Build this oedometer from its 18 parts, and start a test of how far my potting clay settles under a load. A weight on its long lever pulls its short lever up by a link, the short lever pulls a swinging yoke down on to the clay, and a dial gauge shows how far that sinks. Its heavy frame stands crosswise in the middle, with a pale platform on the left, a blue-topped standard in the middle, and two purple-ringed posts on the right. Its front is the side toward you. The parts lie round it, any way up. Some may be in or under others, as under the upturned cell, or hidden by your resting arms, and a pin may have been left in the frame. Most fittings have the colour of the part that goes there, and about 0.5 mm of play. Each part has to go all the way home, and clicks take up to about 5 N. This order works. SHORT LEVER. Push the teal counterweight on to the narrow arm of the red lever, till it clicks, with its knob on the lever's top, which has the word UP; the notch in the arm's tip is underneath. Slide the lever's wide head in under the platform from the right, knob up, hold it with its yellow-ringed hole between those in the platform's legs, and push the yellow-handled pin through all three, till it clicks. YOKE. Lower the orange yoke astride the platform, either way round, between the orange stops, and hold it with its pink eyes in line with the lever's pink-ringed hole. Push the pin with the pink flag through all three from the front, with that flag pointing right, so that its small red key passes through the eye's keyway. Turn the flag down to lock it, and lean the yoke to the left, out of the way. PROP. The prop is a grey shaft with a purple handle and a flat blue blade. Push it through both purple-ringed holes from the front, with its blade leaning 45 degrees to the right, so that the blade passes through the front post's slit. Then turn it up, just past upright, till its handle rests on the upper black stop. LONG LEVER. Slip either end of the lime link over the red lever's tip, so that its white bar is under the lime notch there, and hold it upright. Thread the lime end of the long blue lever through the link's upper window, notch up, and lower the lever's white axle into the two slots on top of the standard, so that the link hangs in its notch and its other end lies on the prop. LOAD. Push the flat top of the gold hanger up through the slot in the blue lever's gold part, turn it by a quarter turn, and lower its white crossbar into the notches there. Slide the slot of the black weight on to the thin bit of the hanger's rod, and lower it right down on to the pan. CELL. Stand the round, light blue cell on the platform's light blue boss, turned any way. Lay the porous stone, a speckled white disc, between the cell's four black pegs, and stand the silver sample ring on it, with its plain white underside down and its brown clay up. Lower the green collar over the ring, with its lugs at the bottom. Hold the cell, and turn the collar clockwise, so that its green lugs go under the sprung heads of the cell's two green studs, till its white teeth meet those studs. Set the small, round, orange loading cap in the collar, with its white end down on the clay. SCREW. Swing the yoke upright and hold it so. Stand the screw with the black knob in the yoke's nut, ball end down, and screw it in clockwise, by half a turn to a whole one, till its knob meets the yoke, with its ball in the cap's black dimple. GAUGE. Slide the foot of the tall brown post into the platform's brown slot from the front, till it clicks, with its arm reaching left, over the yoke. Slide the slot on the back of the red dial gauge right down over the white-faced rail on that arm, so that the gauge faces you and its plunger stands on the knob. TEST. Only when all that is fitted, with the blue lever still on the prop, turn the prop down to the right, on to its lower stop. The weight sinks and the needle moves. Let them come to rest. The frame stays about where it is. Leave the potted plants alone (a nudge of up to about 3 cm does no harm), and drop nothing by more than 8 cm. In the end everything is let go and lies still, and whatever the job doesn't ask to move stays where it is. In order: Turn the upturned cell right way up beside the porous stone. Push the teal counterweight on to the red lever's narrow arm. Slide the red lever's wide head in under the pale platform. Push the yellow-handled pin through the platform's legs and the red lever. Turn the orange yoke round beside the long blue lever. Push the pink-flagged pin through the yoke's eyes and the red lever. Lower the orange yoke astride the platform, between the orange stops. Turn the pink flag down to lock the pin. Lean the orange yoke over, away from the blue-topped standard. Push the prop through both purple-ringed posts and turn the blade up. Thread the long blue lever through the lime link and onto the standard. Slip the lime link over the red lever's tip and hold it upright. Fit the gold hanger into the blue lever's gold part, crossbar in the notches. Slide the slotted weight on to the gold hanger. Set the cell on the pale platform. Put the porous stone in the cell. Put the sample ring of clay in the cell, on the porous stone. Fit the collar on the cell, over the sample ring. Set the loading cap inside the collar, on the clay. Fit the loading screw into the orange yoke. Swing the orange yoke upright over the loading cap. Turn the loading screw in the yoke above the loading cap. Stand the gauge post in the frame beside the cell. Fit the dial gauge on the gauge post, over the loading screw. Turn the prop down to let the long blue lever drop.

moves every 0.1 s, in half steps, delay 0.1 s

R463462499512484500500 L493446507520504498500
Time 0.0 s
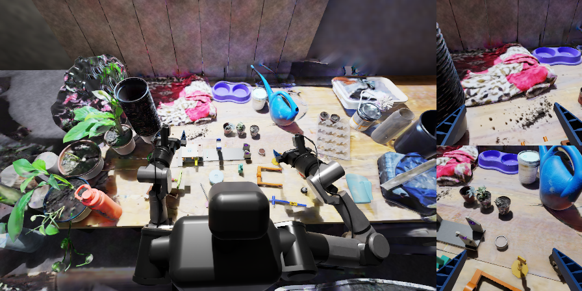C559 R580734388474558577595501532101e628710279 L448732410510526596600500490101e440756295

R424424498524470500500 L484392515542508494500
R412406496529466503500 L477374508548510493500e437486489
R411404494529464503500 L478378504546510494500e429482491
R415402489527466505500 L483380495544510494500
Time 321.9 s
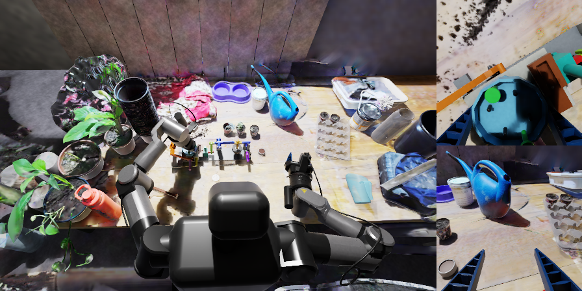C559 R600745385519531593598497481059e630703275 L464769404514597522589498454079e424706334

L500500500500500500508
hold
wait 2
L499490496
L497478494
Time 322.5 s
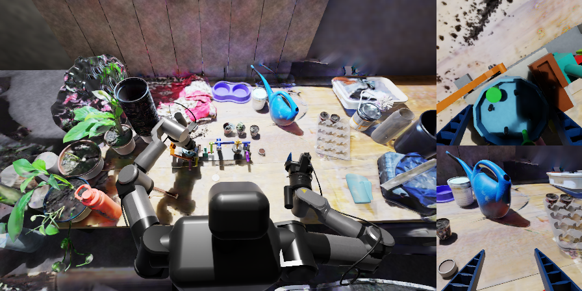C559 R600745385519531593598497481059e630703275 L464769404514597522589498454088e424705334

L492450489
L492426487
L497428462497476492500
L502440433492452487500
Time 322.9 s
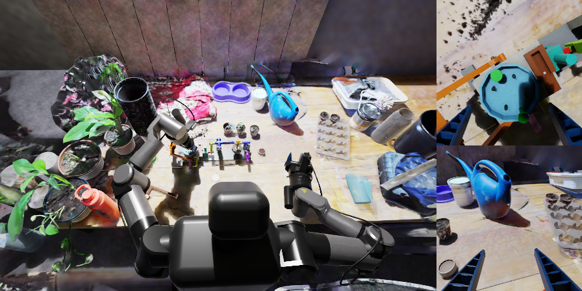C559 R600745385519531593598497481059e630703275 L463759400514597521590496458088e421702332

L502450420490448488500
L502452422490446488500
L507452426488446488500
L509454425488448488500
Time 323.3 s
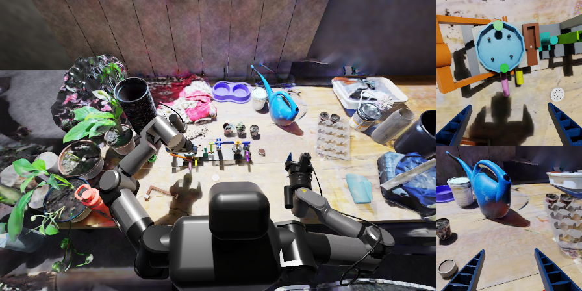C559 R600745385519531593598497481059e630703275 L464748384515597519599485499088e412698327

L524456432488448490500e479456486
L538460440486446492500e493448497
L556468459487448496468
L568478471487448496468
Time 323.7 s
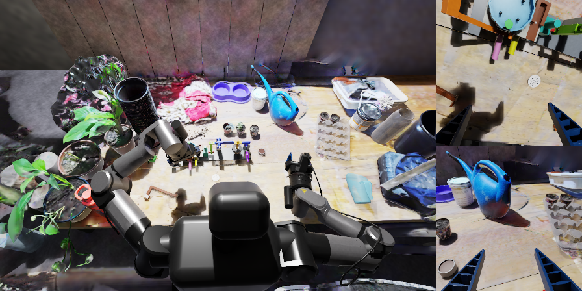C559 R600745385519531593598497481059e630703275 L470740371516598515589480542081e410692326

L580490483487448496482
L584496493487448498500e559466536
L579512500487446498500e559466532
L572522505490446500500
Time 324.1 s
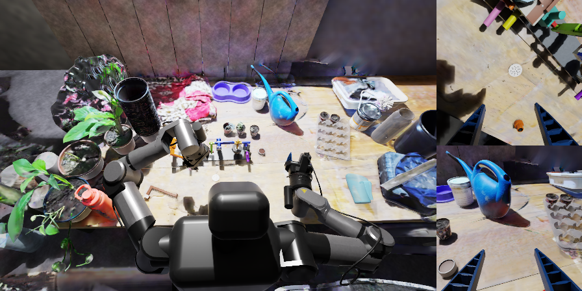C559 R600745385519531593598497481059e630703275 L487739368513599510563484576057e420689333

L560540505490446500500
L550552505490446500500
L531566504488444502500e537512513
L521574502488444502500e528516509
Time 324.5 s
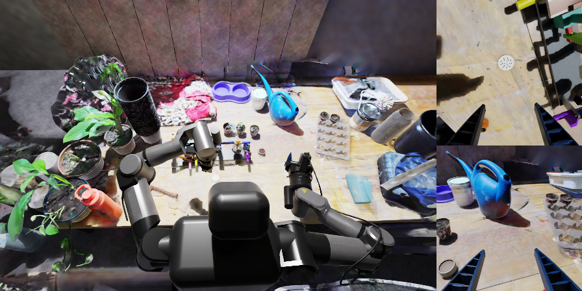C559 R600745385519531593598497481059e630703275 L498748369510599507525491596057e431690338

L507574503491444506500
L502576502491444506500
L498576502492444503500
L498576502493444505500
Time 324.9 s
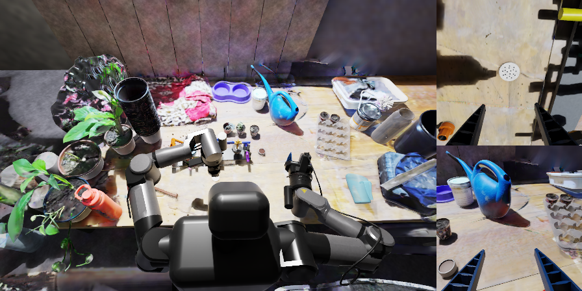C559 R600745385519531593598497481059e630703275 L500764370505600503482498598057e436695339

L498576500493444505500
L500574500495444505500
L500544500497468505500
L502514498498494502500
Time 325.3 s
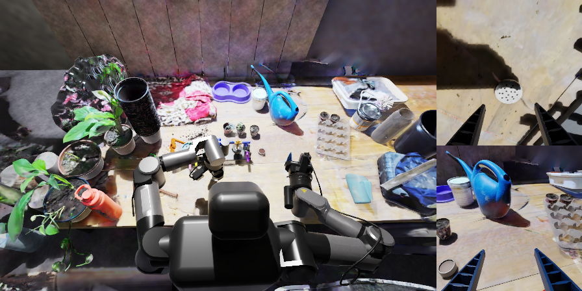C559 R600745385519531593598497481059e630703275 L500778370500600500445500584057e440702339

hold
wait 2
L500516502500496500500
L501534504500492500500
L500536500500494500500
